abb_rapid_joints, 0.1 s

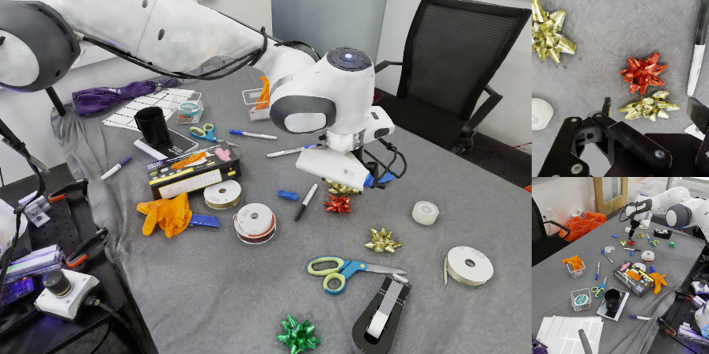R joints -29 63 0 -62 13 132 -59, 713 -368 75, 19 7 -98, -35 94 0, 88. Camera 269 -722 611, 40 62 -67, 81 -58 -6
MoveAbsJ [-29.4,62.5,-0.3,-62.3,13.5,132.0,-59.3], vmax, fine, tool0;
g_MoveTo 88.2;

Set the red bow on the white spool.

MoveAbsJ [-29.3,62.4,-0.3,-62.7,13.5,132.3,-59.1], vmax, fine, tool0;
